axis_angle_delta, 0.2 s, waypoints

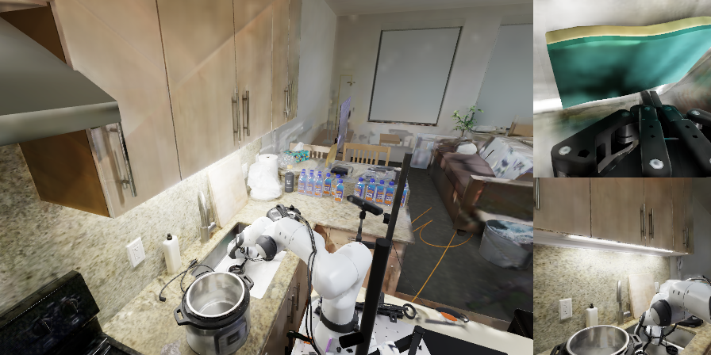R 656 -545 27, 47 -56 -69, 88 36 31, 0. Camera -11 709 1081, 34 -86 -39, -93 -37 0

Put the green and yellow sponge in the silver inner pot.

position: 0.0 0.1 -0.2; gripper: 0.0
